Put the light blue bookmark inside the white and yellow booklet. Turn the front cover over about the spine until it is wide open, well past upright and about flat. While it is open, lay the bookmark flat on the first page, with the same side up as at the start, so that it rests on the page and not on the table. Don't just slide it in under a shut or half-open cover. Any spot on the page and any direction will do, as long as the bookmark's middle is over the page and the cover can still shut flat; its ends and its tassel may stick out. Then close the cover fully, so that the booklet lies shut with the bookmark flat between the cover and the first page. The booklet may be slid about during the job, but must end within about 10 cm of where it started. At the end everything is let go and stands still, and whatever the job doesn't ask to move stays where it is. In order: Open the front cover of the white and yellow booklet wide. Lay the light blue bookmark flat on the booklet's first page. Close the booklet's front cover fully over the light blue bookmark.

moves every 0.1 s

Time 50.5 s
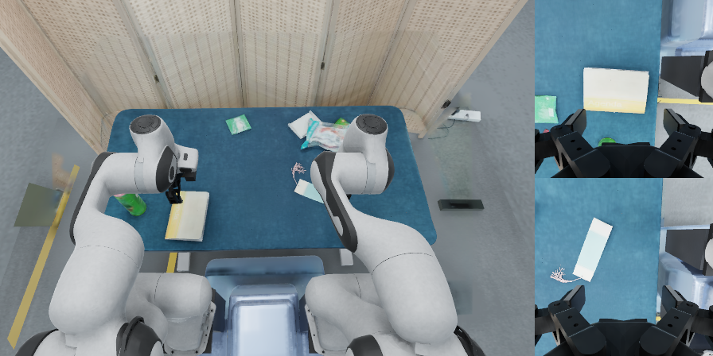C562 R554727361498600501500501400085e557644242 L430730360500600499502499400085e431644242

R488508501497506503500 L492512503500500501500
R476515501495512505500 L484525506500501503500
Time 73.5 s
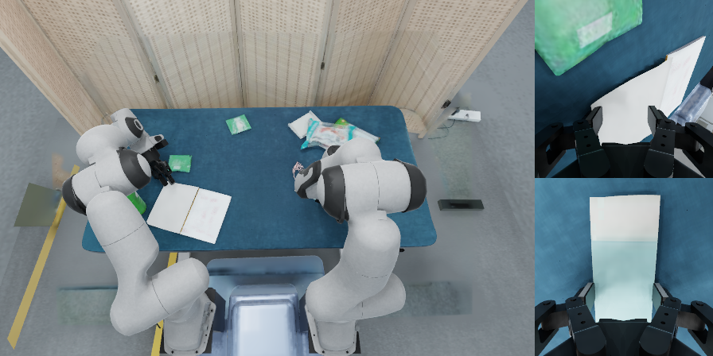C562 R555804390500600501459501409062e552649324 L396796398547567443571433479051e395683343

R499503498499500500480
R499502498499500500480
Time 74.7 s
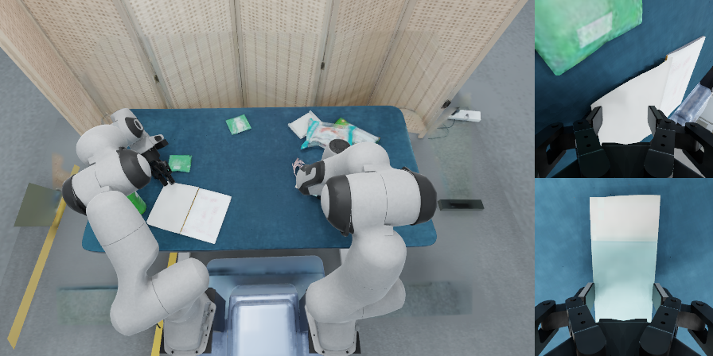C562 R555794389500600500459500409062e553644315 L395796398547567443571433480051e395683343

R500500499
hold
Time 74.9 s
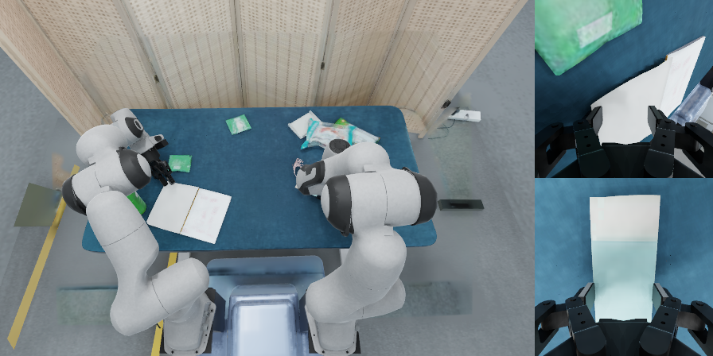C562 R555794389500600500459500409062e553644315 L395796398547567443571433480051e395683343

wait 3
R486498497500495500490
R471496494500490500490
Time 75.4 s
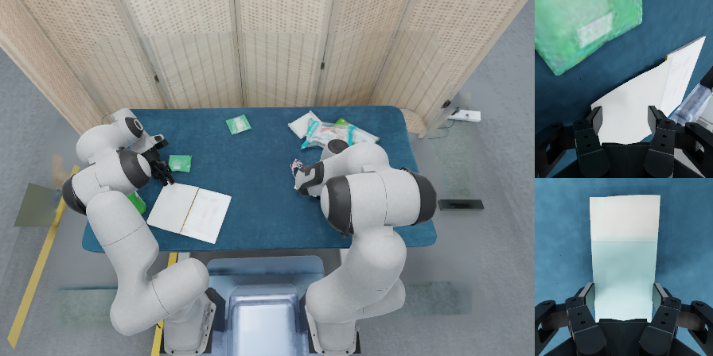C562 R552794389501600500463500407062e552644314 L395796398547567443571433480051e395683343

R463494492500489500490
R466495492500490500490
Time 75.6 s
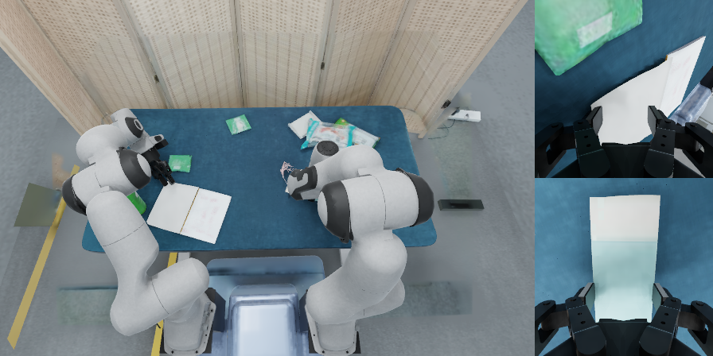C562 R544793387500600501471501404062e550643312 L395796398547567443571433480051e395683343

R470497492499489500490
R472498493499489500490
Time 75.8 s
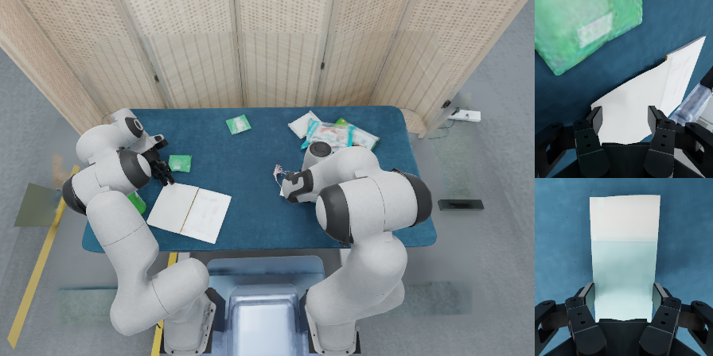C562 R538792385501600500479500402062e549643311 L395796398547567443571433480051e395683343

R470498493500488500490
R470498493500486500490
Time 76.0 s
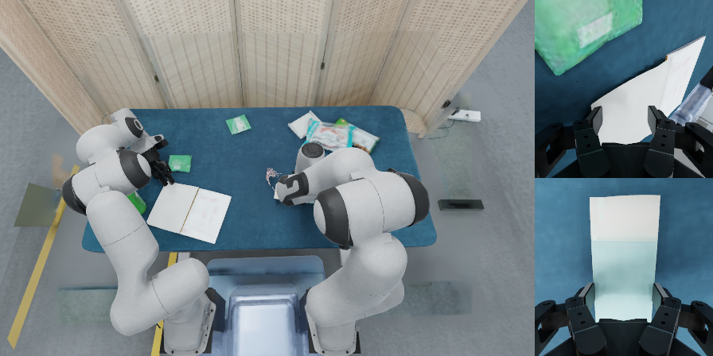C562 R532792383501600500489500401062e548643310 L395796398547567443571433480051e395683343

R476499494500489500490
R475499494500489500490
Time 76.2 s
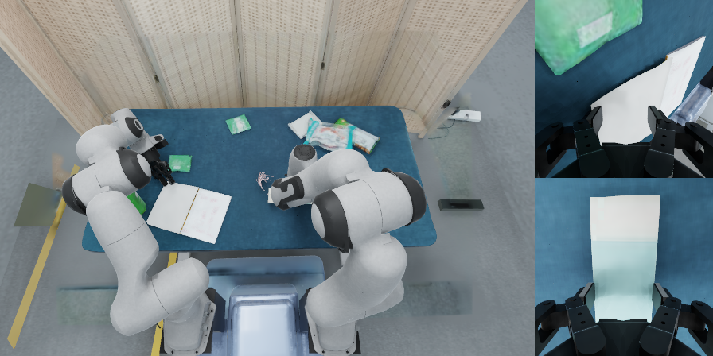C562 R526792382501600500497500400062e546642310 L395796398547567443571433480051e395683343

R473500494500486500490
R476500495499489500490
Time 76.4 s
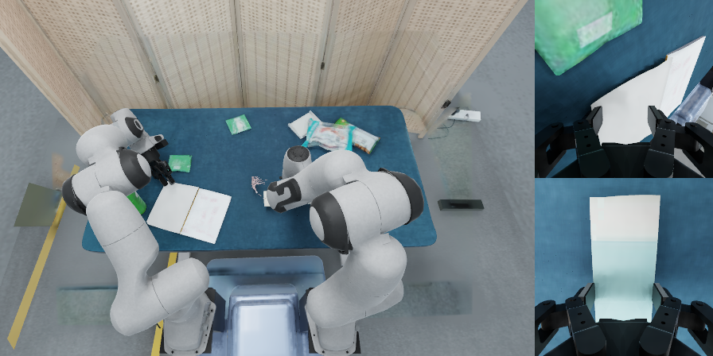C562 R520792380501600500507500400062e545642309 L395796398547567443571433480051e395683343

R474500495499489501490
R474500496499486500490
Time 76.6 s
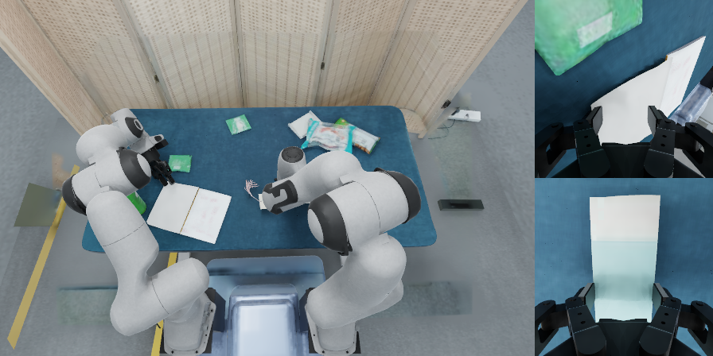C562 R516791379501600500516500401062e544643309 L395796398547567443571433480051e395683343

R475501495500489500490
R473501494500489500490
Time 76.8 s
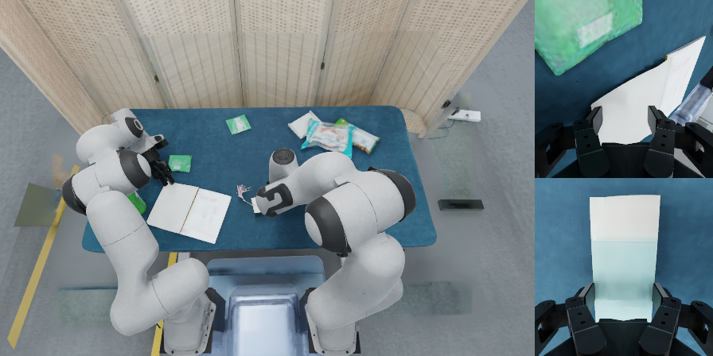C562 R510792377501600500525500403062e542643309 L395796398547567443571433480051e395683343

R474501495500486500490
R476501497500489500490
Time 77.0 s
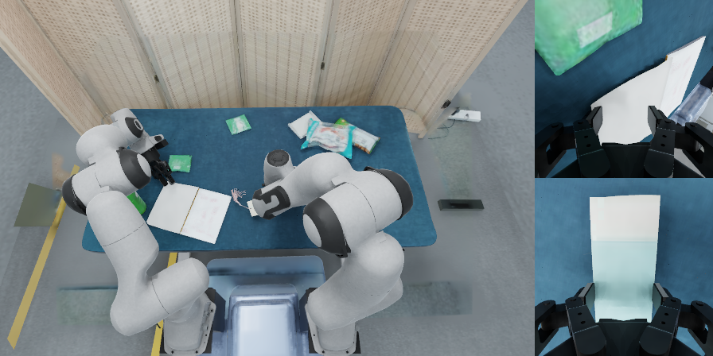C562 R504792376501600501534500406062e541643309 L395796398547567443571433480051e395683343

R474501495499489500490
R473501495499486500490
